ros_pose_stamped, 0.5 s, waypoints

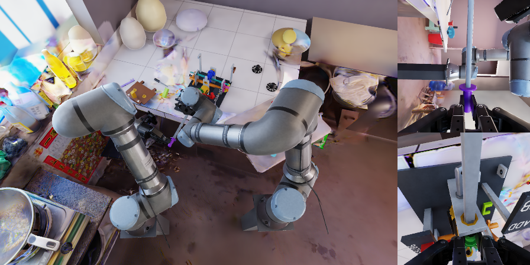R 608 11 118, 61 -12 -79, 47 85 24, 20. L 338 167 112, -50 -87 3, 1 2 100, 14. Camera -122 18 1068, 47 0 -89, -4 -100 -2
right_pose: {position: {x: 0.6080, y: 0.0114, z: 0.1176}, orientation: {x: 0.272, y: 0.905, z: 0.034, w: 0.325}}
right_gripper: {position: 0.0204}
left_pose: {position: {x: 0.3376, y: 0.1669, z: 0.1120}, orientation: {x: 0.674, y: -0.181, z: -0.185, w: 0.692}}
left_gripper: {position: 0.0144}

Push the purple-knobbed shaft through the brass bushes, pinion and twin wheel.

right_pose: {position: {x: 0.6082, y: 0.0083, z: 0.1170}, orientation: {x: 0.267, y: 0.903, z: 0.005, w: 0.336}}
right_gripper: {position: 0.0000}
left_pose: {position: {x: 0.3369, y: 0.1674, z: 0.1120}, orientation: {x: 0.674, y: -0.181, z: -0.186, w: 0.692}}
left_gripper: {position: 0.0000}
